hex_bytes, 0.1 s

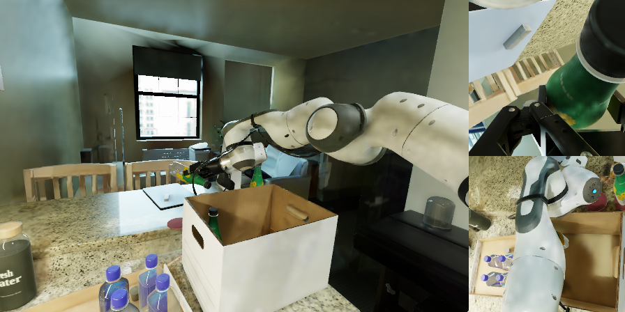R -186 278 948, -91 38 17, -35 -49 -80, 62. Camera 549, 1 19 98, 100 -4 0

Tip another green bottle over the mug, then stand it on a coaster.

7FE806803800800800C1A
